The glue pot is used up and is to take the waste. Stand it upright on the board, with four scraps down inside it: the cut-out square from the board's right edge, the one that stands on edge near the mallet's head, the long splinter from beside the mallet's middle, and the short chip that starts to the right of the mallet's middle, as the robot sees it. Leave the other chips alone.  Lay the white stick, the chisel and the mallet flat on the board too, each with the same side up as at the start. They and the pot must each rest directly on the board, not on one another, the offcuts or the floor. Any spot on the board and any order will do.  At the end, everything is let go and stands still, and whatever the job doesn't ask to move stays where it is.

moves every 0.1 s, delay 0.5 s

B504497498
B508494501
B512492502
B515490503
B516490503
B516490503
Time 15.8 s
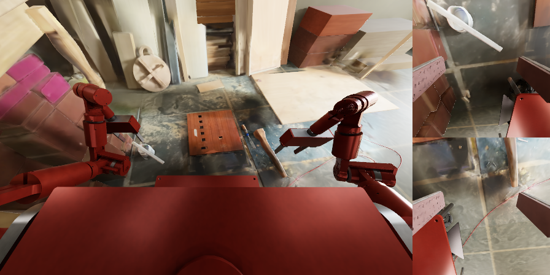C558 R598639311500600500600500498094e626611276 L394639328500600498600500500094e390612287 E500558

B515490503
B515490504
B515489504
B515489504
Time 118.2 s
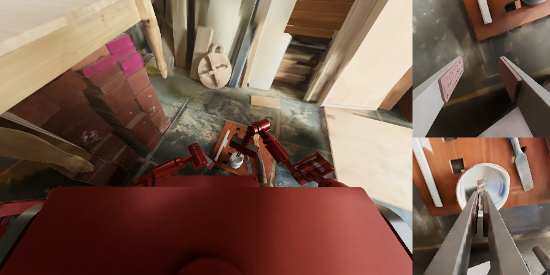C558 R556691331501600500584499446005e597619279 L498689320515598516572500431045e432621270 E500558

R499548499e490503495
R502544497e491503495
R503528497e494502496
R502511499e498501498
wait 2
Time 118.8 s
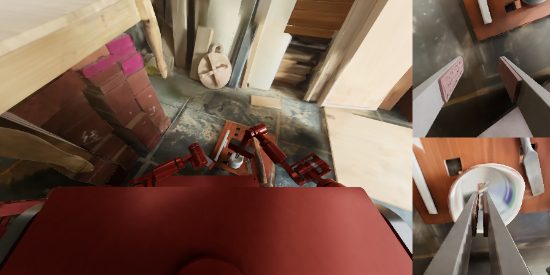C558 R557703332501600500584499445005e595620278 L498689320515598516572500431045e432621270 E500558

hold
hold
R499495500500500500522
R500492500500500500522
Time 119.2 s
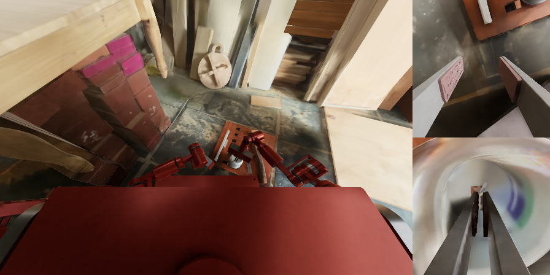C558 R558713331501600500584499446005e593621277 L498689320515598516572500431045e432621270 E500558

R500495500500500500511
hold
hold
hold
hold
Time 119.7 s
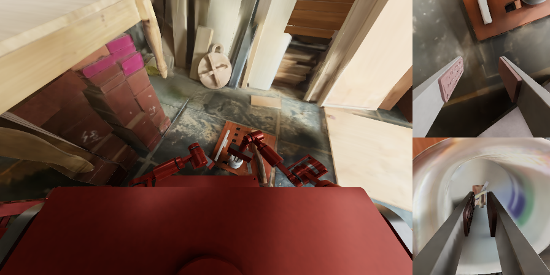C558 R557712331501600500584499446020e593621277 L498689320515598516572500431045e432621270 E500558

R499492501e502499501
R497471503e505497504
R497450503500500501500e509496506
R499440502e511494508
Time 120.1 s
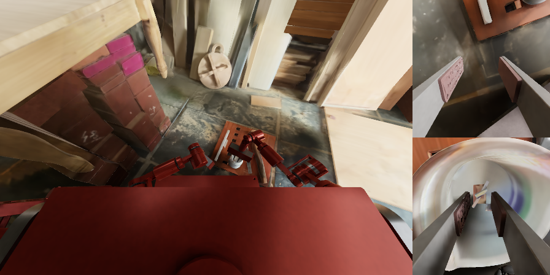C558 R557711331501600500584499446026e594621277 L498689320515598516572500431045e432621270 E500558

R504446498e509494508
R504464497e506496505
R502487498e502498502
R501498500
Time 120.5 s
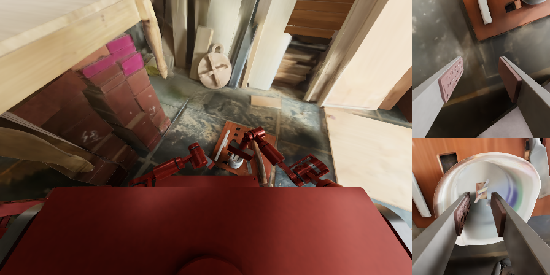C558 R556703332501600500584499446026e595620278 L498689320515598516572500431045e432621270 E500558

hold
hold
hold
hold
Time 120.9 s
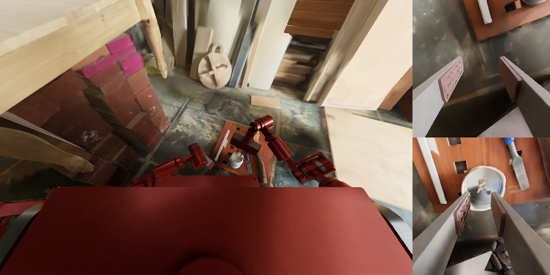C558 R557684332500600500584500446026e598618280 L498689320515598516572500431045e432621270 E500558

hold
hold
hold
hold
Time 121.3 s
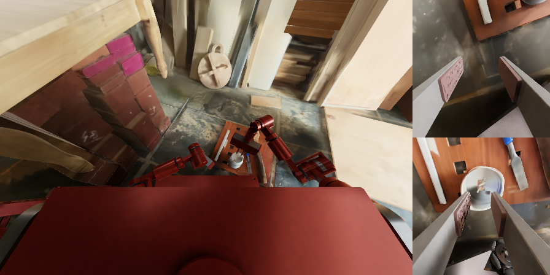C558 R557684332500600500584500446026e599618280 L498689320515598516572500431045e432621270 E500558

hold
hold
hold
hold
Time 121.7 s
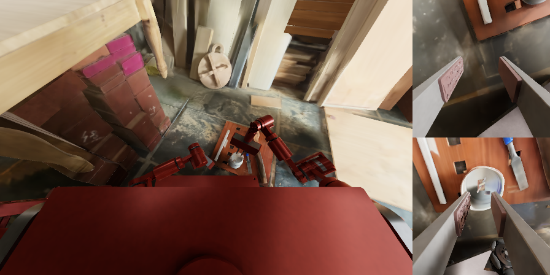C558 R557684332500600500584500446026e599618280 L498689320515598516572500431045e432621270 E500558

hold
hold
hold
hold
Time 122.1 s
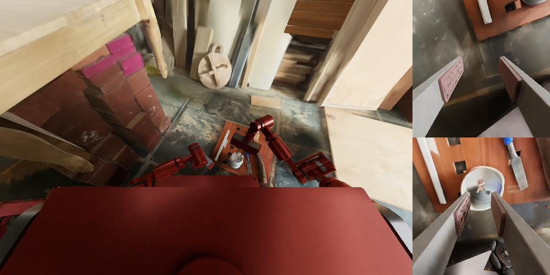C558 R557684332500600500584500446026e599618280 L498689320515598516572500431045e432621270 E500558

done
